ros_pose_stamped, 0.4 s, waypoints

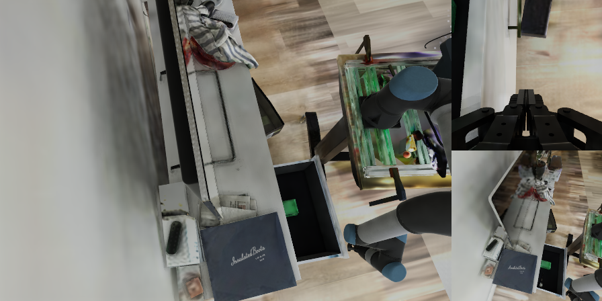R 9 477 245, 11 -41 -90, -99 -16 -4, 1. Camera 621 479 1615, -1 -32 -95, -100 1 1
pose: {position: {x: 0.0095, y: 0.4774, z: 0.2448}, orientation: {x: 0.741, y: -0.634, z: 0.179, w: 0.126}}
gripper: {position: 0.0011}

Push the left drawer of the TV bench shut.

pose: {position: {x: 0.0402, y: 0.4821, z: 0.2463}, orientation: {x: 0.738, y: -0.638, z: 0.191, w: 0.108}}
gripper: {position: 0.0002}
